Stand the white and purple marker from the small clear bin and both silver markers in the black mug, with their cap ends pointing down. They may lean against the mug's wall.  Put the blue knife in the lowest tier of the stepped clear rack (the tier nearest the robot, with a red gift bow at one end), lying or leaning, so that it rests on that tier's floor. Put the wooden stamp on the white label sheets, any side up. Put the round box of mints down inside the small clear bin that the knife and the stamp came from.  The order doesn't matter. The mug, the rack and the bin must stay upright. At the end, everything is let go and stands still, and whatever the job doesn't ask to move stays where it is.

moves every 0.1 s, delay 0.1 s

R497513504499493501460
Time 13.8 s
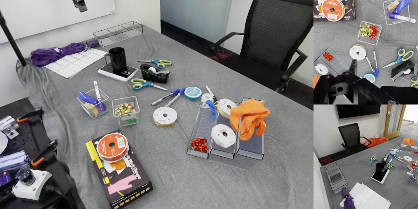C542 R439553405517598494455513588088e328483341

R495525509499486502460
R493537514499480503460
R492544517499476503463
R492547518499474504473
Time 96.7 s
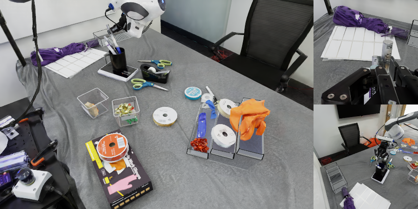C542 R431609502424550543550501587014e399528400

hold
hold
hold
R501502499
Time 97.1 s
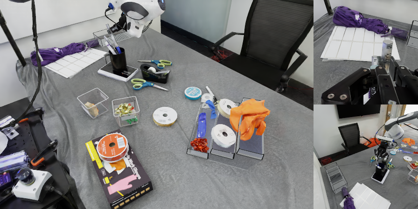C542 R430608502424550543550501587014e399528400

R501502499
R501502498
R500502498
hold
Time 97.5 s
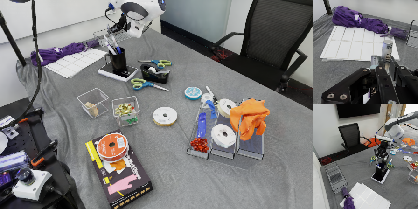C542 R431609502425550543550501586013e399528400

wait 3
R500499500502499502490
R502496500504499505490
R503494501507499508490
R504493501509499510490
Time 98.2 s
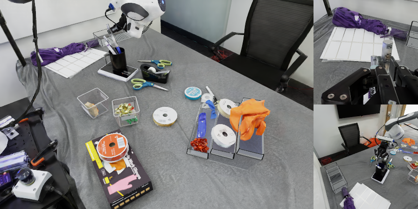C542 R431608502424548544550501586013e399528400

R504494502508499508490
R504495504506499507490
R502495505505499505490
R501495506504498504490
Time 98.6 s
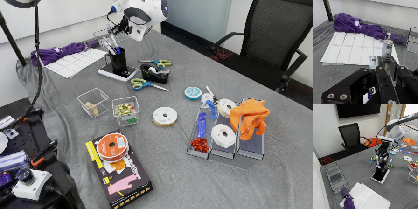C542 R431608500422543546550500586013e402530398

R501496506503499503490
R501496506503499503490
R503496505503499503490
R503497504
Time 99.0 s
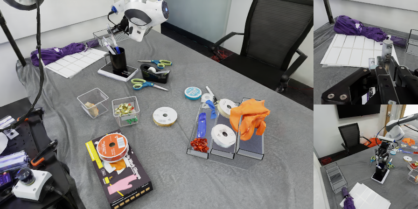C542 R431607501421540546550500587013e402531398

R504498502
R504498501
R502498500
hold
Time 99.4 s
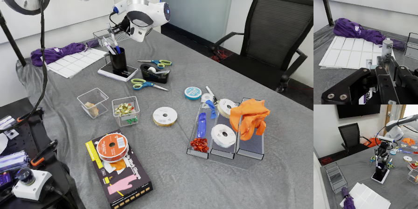C542 R432607502420538546549498587013e403534399

hold
hold
hold
hold
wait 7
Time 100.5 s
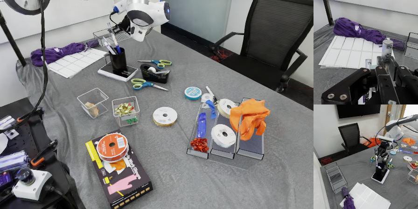C542 R432607502420538545549499587013e403534399

hold
R500504499
R500509498
R500514498
R501517499
R502515500
R503516502
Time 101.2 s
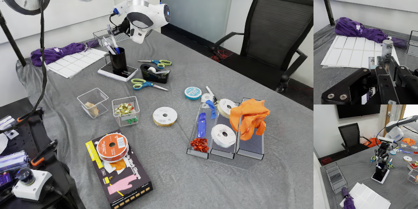C542 R431609501419538545549501587013e403534399

R504517502
R504520502502501499490
R504522501
R505524501
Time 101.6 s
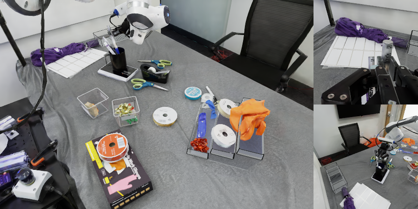C542 R431610501419537545549501587013e404535399

R506523502
R506518503503500498490
R506513503503500498490
R507509504503500497490
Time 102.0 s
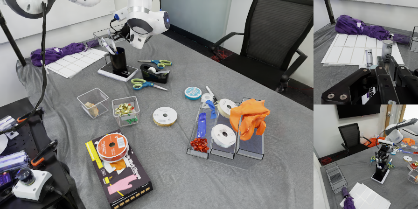C542 R430614500419537545549503587013e404537400

R508507504503500497490
R508507504503500497490
R508507504503500497490
R507506504503500498490
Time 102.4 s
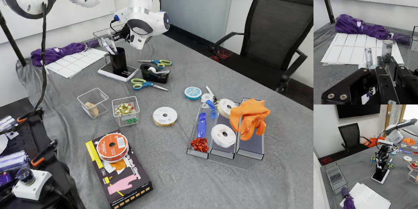C542 R431615500419537545549502587013e404537400

R505505503
R504503503
R502501502
R500499502
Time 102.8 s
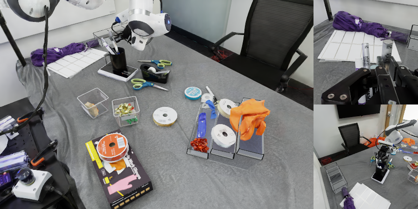C542 R432617501420538546550499587013e405539400

R499498501
hold
hold
hold
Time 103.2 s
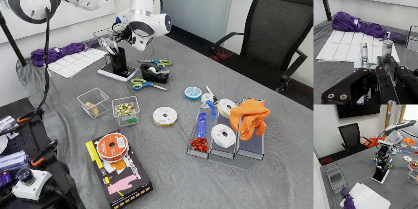C542 R432617502420537547550499587013e405540400

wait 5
R499500499499500500516
R500500499499500500516
R500500499499500500516
R500500499499501500508
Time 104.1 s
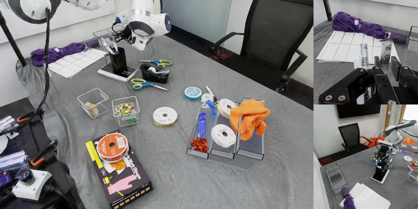C542 R432617502419537546549499587025e405540400

hold
hold
hold
hold
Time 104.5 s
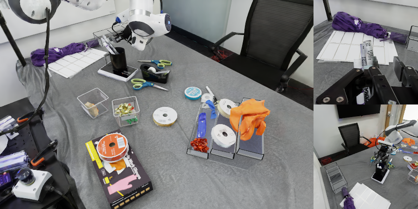C542 R432617502420537546550499587029e405540400

hold
hold
R499499498
R499500498
hold
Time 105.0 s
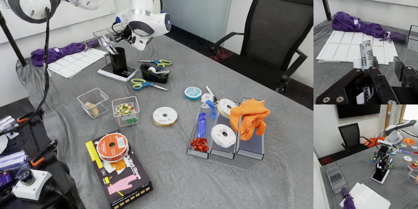C542 R432617502420537547550499587029e405539400

hold
hold
hold
hold
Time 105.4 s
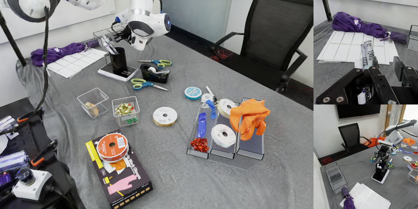C542 R432617501420537547550500586029e405539399

hold
R508491495
R516483489
R517482476498499496506
R515484465496498494506
R504493457493497492505
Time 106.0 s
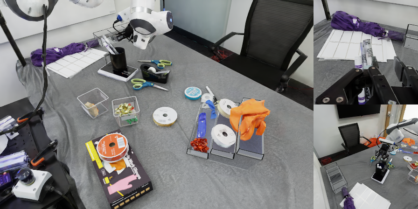C542 R437614498422540548552499586033e405536398

R493500453492497491500
R486507451492497490500
R484511452492498488500
R483513452492498488500
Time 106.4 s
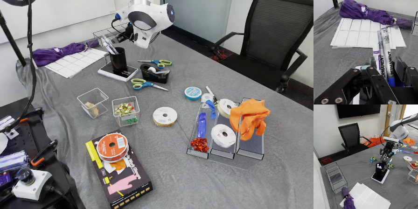C542 R439614486425550543550501586035e403526394

R483512452492498487500
R483512452492498487500
R484511452492498487500
R484511453492498487500
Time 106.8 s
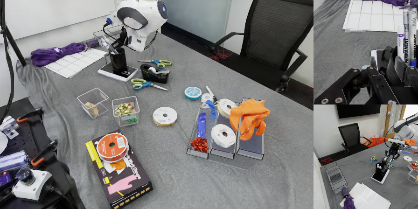C542 R436618472431562538550503586035e396514391

R485511453492498487500
R486511453492498487500
R486510454493498487500
R487510454493498487500
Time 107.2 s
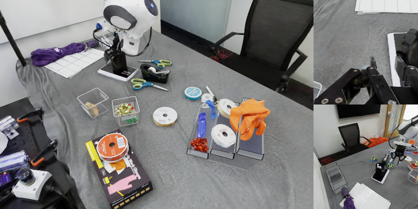C542 R434623458440573531551505586035e389505387

R487509454493498487500
R487509454492498487500
R488509455492497487500
R488508456492497488500
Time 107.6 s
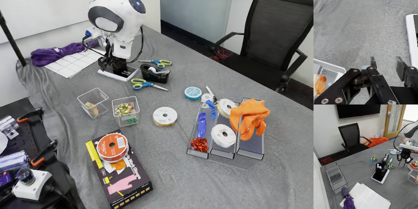C542 R432627442451584524551505586035e381497382

R489508456492498488500
R490508456492498488500
R490508456492499488500
R490508457492500488500
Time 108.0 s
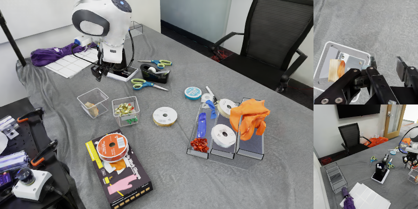C542 R430631429460590517550506587035e376492378

R491507458492500488500
R493503472494500491500
R494502475494500492500
R496502478495500492500
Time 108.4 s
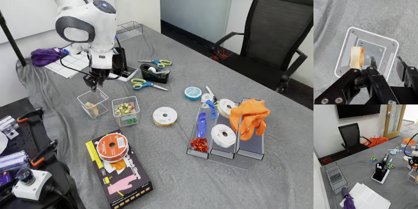C542 R427634417470595510550506587035e371488373

R498503478495501493500
R499502483496501494500
R500501486496501495500
R501500489496501496500
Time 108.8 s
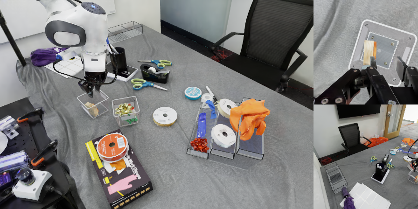C542 R426636410476597506550507586035e368487370

R502500490497501496500
R502499492497500496500
R503499492497500496500
R503499493497501497500
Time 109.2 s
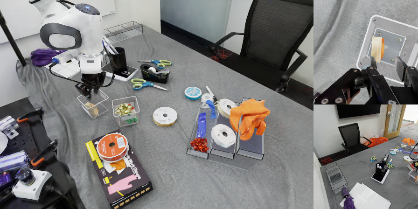C542 R425636406479598504550507586035e367486368

R503499493498501497500
R504499494498501497500
R504499497
R505498500
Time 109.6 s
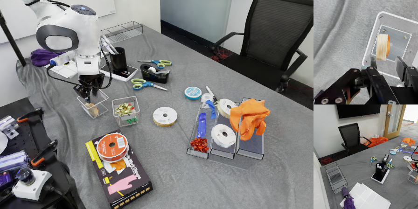C542 R425637404482598502550507586035e366485367

R505498502
R506498502
R506498502
R505498502
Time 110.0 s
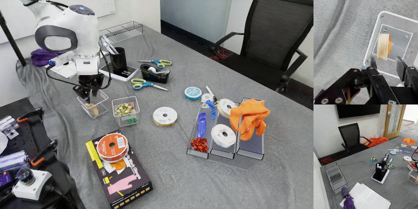C542 R424637403483598502551507586035e366485367

R505498502
R504499502
R504499501
R502500501
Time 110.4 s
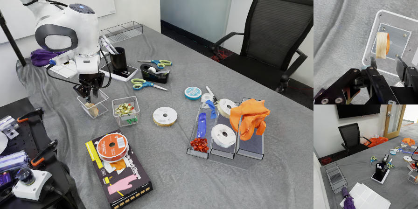C542 R425636404484599502551507586035e366485367

hold
hold
hold
hold
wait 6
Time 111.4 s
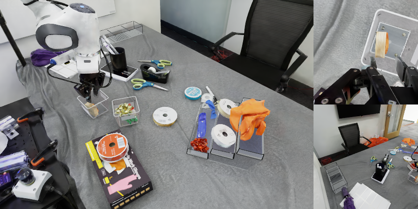C542 R426636404484599502551507586035e366485367

hold
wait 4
R499510501
R498519502501501500500
R499521502
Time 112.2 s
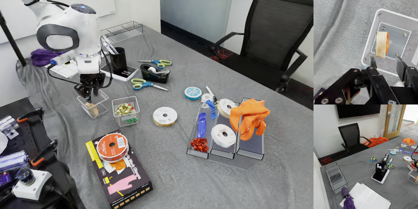C542 R425637404483598501551508586035e366486368

R500523504
R502522504
R502521504503500498500
R503518504503500498500
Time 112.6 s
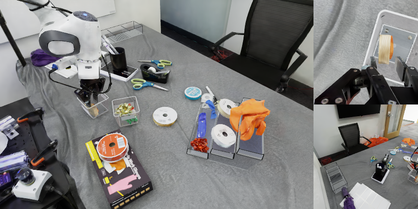C542 R424643404481598500552510585035e369487372

R504514503503499498500
R504512502503499498500
R504511502503499498500
R504511502503500498500
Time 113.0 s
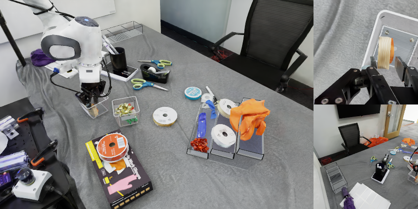C542 R423646404481598500552510585035e371489375

R504512501503500498500
R504510500503500498500
R505508500503500497500
R505505500503500497500
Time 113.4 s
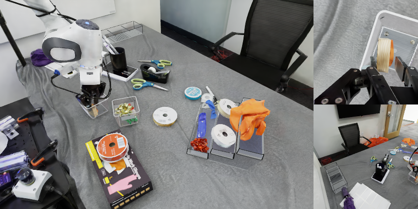C542 R423649405481598500552510585035e373490377

R505503500503500497500
R505502500503500498500
R505502500503500498500
R503502499503499498500
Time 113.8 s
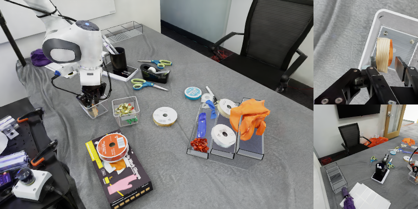C542 R423649405481598501552509585035e373491377

R502502499
R499501499
R498500499
R497499499
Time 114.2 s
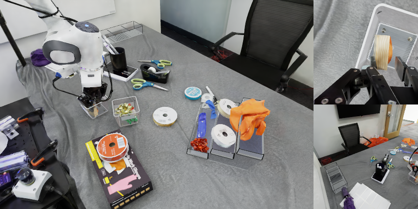C542 R425650405483598503552507585035e374491377

R498499499
R498499499
R499498500
R499498500
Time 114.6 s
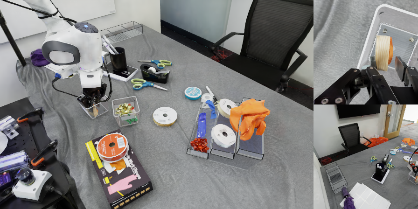C542 R424650405483598503552507585035e374491377

R499498500
R499498500
R500498500500500500465
R500498501500500500465
R500498501500500500467
R500498501500500500476
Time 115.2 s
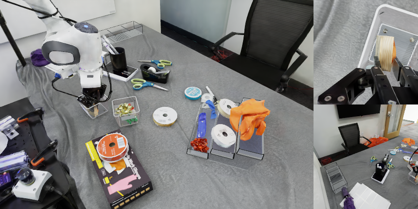C542 R424650405483598503552507585024e374491377

R499498500500500500476
R499499500500500500476
hold
hold
hold
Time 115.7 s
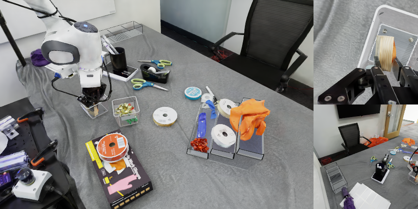C542 R424650405483599503552506585024e373490376

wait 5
R501486501
R501473502
R501459503
R499450503
R497446504
R495446505
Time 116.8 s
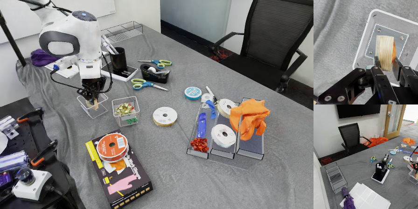C542 R426640407484599503551505586024e368487371

R492449509
R489453514
R485462522
R483471529
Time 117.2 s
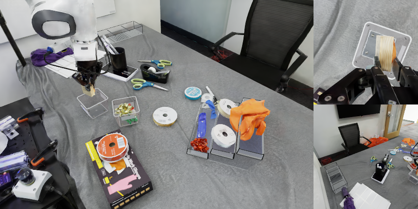C542 R424626411484599505551504586024e360483361

R480481535
R480489538497501501490
R481493540497501501490
R482495542
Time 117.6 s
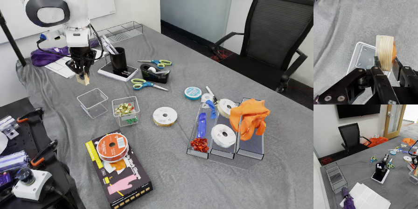C542 R417620421484599505551503586024e355482358

R483496543498502501490
R483498545499503501490
R483501547499503502490
R483503548499503502490
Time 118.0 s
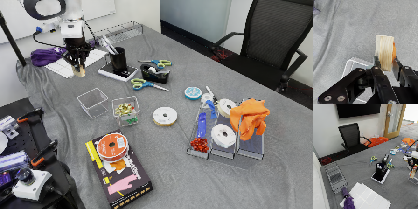C542 R410618433485599505550503586024e354482360

R484505550499503502490
R485507551499503501490
R485509551
R485510552
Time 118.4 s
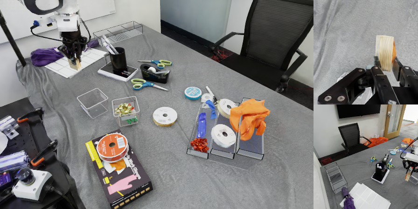C542 R402617445485599506550503586024e354482364

R486512553
R486513554
R486514554
R485515554500502501490
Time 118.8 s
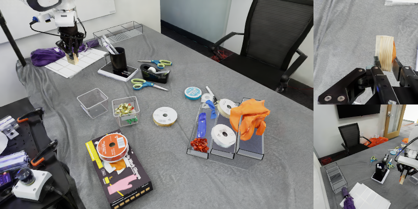C542 R396618457485599506550503586024e355484371

R485517554
R484519555
R484520555500503501490
R484522555500503501490
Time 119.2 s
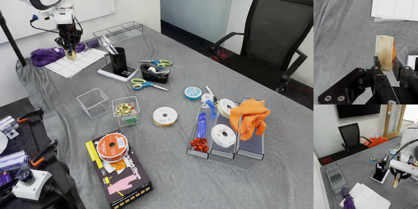C542 R389620469485599506550502587024e356486379

R485524554501503501490
R485526554500503500490
R485528553500503501490
R484529553500503501490
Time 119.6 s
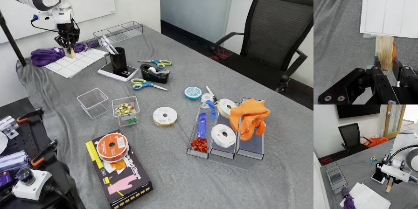C542 R383624482486599507550501587024e357490387

R485532552
R486534551
R487537549
R489538546500503500490
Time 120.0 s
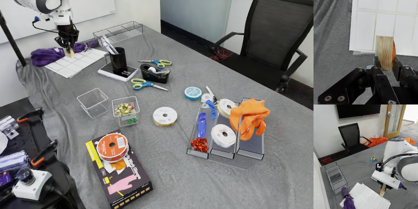C542 R376630493485599507550501586024e358496397

R493533537
R498533527
R501532519
R503531514
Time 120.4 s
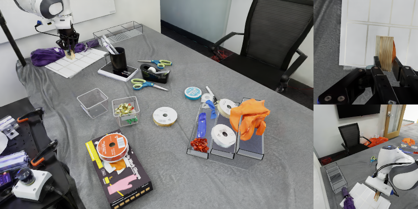C542 R373637501485599508551501586024e358502404

R503529512
R502525512
R502522512
R501520511
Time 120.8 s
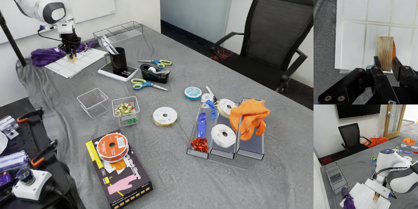C542 R373643501486599508551501586024e359505407

R501520510
R501520510
R501520510
R502518510
